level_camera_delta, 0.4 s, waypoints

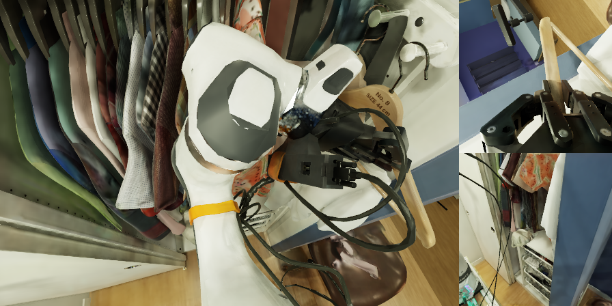R 264 304 149, 88 38 -28, -23 86 45, 22. Camera 1036, 0 88 48, 100 -1 0

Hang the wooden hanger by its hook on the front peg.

R498503498499501500531
